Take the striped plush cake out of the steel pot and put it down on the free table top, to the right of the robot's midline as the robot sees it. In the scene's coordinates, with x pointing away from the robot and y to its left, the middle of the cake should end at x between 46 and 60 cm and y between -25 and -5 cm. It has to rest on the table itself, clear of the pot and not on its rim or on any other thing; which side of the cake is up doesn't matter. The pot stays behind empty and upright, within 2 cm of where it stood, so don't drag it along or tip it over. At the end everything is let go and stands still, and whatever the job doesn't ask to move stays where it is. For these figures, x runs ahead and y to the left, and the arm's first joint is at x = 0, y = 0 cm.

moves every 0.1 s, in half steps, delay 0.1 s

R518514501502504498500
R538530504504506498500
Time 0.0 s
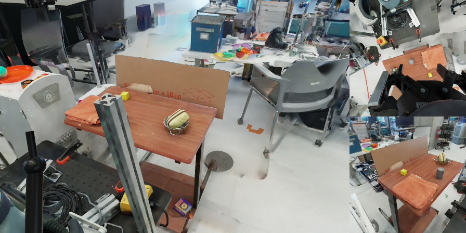C536 R411538416510599486427516567087e383471308

R562546508506510496500
R578558509508512494500
R586562507508514494500
R586564507508514492500
R586562507508514492500
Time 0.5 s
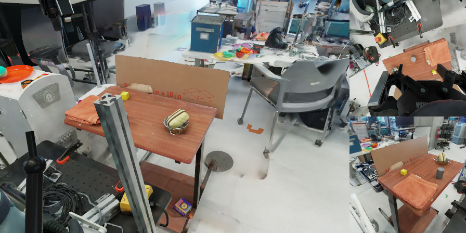C536 R421546417510599489431514571087e384471309

R586562507508514492500
R564546504506510492500
R566546504506510492500
R568546506508512492500
R578552507508514492500
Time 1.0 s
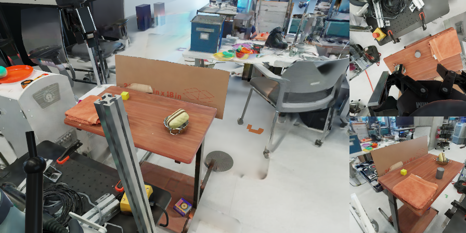C536 R434556419511599493437513576087e386471312

R564542504506510494500
R566546506506510494500
R570550508508512492500
R580556509509514490500
R564544504506510492500
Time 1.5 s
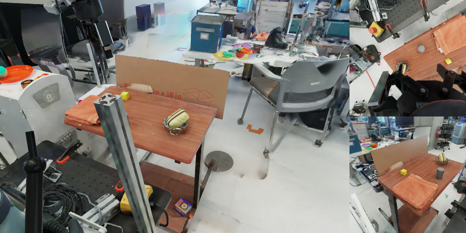C536 R446565420513599496442511581087e389470316

R566546504506510494500
R570548506506512492500
R580554509508514492500
R564544506506512494500
R566548506506510494500
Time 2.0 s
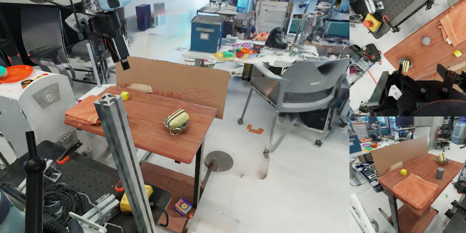C536 R457575421516599499448509585087e394470321

R570550508506512492500
R580554509508512492500
R564544506506510494500
R566548506506510494500
R570550508506512492500
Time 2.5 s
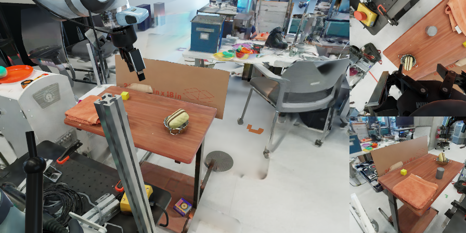C536 R469584422518598502454506588087e401471327

R578554511508514492500
R564544510506510494500
R567548512506510494500
R571550514506512494500
R579558517508514492500
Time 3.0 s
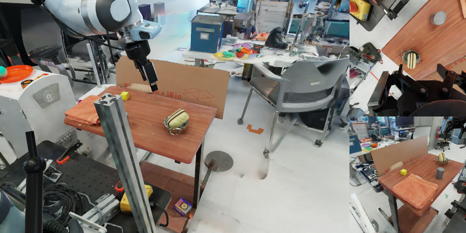C536 R480594422521598505460503592087e409474333

R565546514506510494500
R563552514506510494500
R559552516504508494500
R559550516504508494500
R555548515504508496500
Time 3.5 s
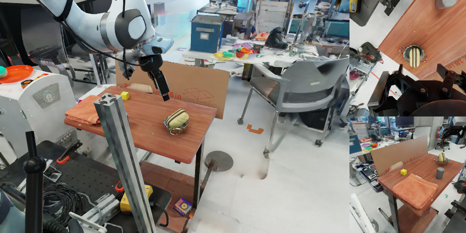C536 R489603423523597507465501594087e416477339

R545536513504506496500
R537530512504504496500
R531524510
R528522508
R526520508
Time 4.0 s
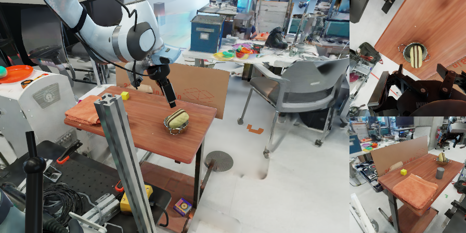C536 R494610425523597508468500595087e422481343

R524518507
R524516507
R524516505
R522514505
R520508505
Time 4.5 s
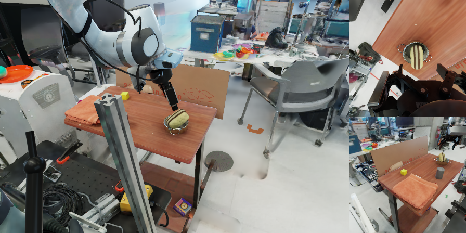C536 R496614425523597508468500595087e424482345

R518504505
R516500505
R516498503
R514498503
R514498503
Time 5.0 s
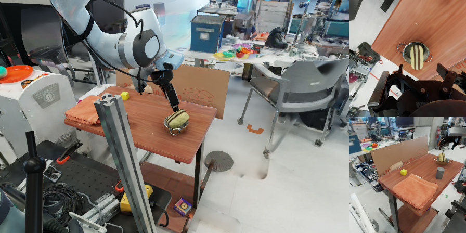C536 R496615425523597508468500595087e425483346

R512500501
R508500500
R504500500
hold
hold
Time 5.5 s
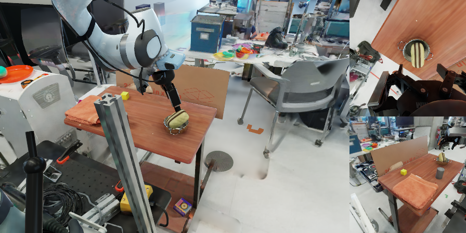C536 R498615426525596509468500595087e426484347

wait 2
R504520502
R510540505498496500500
R514558505
R518566507
R517562509
R515550511500498502500
R511534511
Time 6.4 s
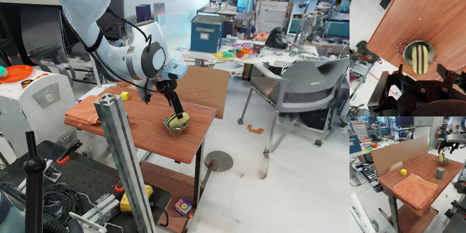C536 R500624426524597508467500594087e430488350

R509526511
R508520506
R508518504
R508518504
R508518504
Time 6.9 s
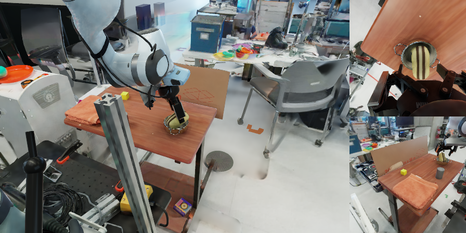C536 R502630427524597509467500594087e433492353

R508520504
R506514502
R504508502
R502504502
hold
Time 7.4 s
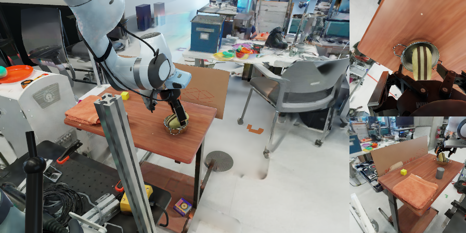C536 R502632427523597509467500594087e435493354

hold
hold
hold
R498500502498498500460
R498500502500500500460
R500500500500500500460
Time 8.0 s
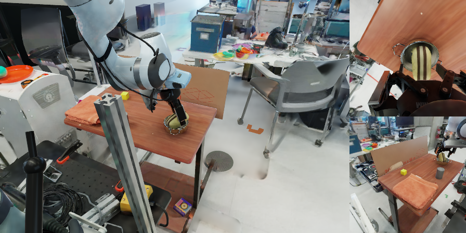C536 R502632427524597509466500594079e434494355

R500500498500500500460
R500500498500500500460
R500500500500500500460
R498500500500500500460
R498500500500500500464
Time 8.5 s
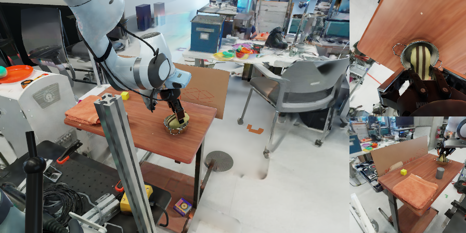C536 R503632427524597508466500594036e434494355

R500500500500500500465
R500500500500500500465
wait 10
R500480500
R500460500
R494428496498500508490
R485400491493500514490
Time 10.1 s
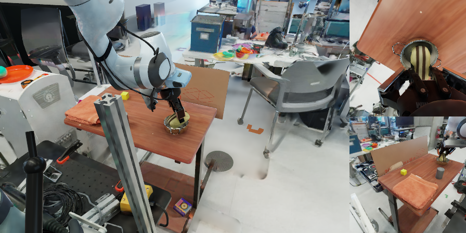C536 R503631428524597509466500594035e434493354

R459398480491498521490
R438404470488498525490
R442434468491498521490
R454462473493496516490
R465482476495496510490
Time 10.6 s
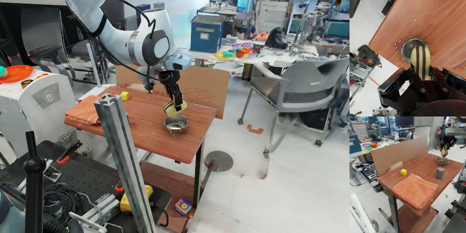C536 R499617428516599505467500595035e430487348

R473492478498496508490
R475494480498498508490
R479490483498498508490
R483488485498498506490
R489488489
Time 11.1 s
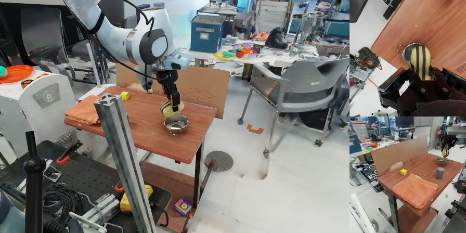C536 R497617426513599504466500594035e429486347

R492490494
R496496498
hold
hold
R502504502
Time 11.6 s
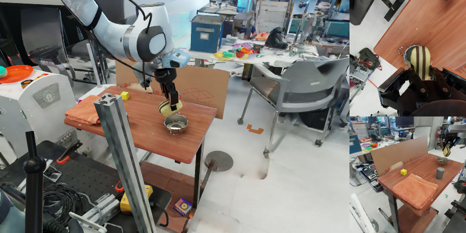C536 R495615424512599504466501594035e428484345

R502504502
R504504502
R504504502
R504504502
R504504502
R502504502
R502504502
R502504502
R502502502
R504502502
R504500504
R504500504
R504500504
R480502495498500508490
R455504485495500518490
R427508474492500526490
R412510467490500531490
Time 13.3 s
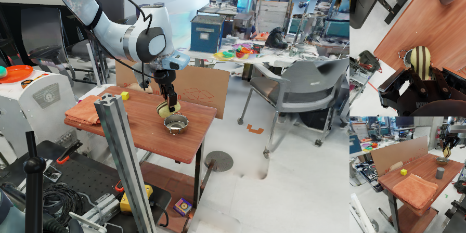C536 R492616424507600503467500594035e428484345

R416506463490498529490
R418520461488498529490
R420534459488498531490
R430538464490498527490
R448550473493500524490
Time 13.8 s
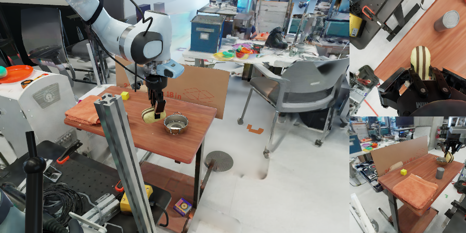C536 R478621419488599496467500594035e429485345

R465552480493500520490
R475550486495500516490
R482544493495498514490
R488534497497498512490
R492526502498498508490
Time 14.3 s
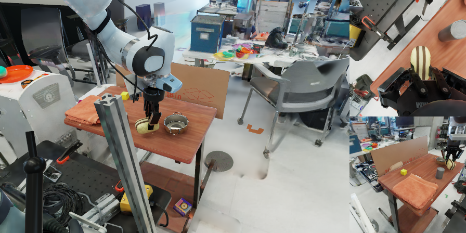C536 R473630415478597493467500595035e433488348

R494520502
R496516502
R496514502
R498516502
R498514502
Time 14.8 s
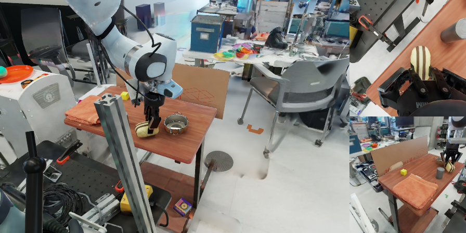C536 R472635415476597492467500594035e436491349

R500510502
R502506502
R502504504
R504502502
R502500502
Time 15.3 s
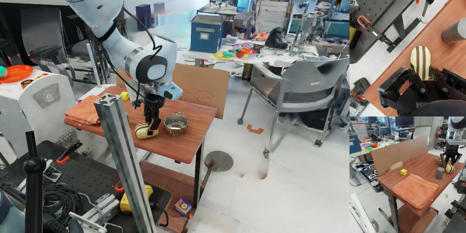C536 R472636415475596491467500594035e436492350

hold
R502502502500500498540
R502502500500500498540
R502502500500500498540
R500502498500500500540
R500500498500500500535
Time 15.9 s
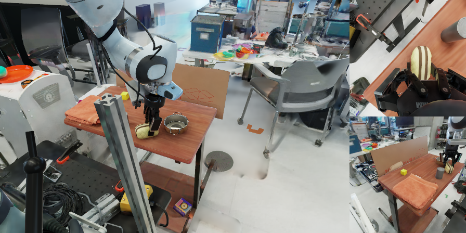C536 R472636416475597492467499594057e436492350

R500500498500500500526
R500500498500500500517
R500500498500500500508
hold
hold
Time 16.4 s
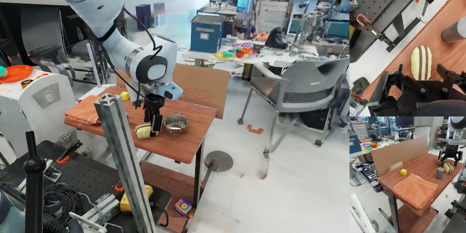C536 R472636416475597492467499594087e436492350

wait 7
R500482498
R500466498
R500426498
R498388498
R494364494
R490356491
R486392491
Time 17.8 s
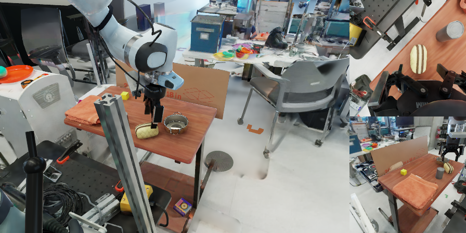C536 R474625416477597492466499594087e433488347

R484432493
R482466493500502506500
R480484493500502508500
R480488493500502508500
R482488493500502508500
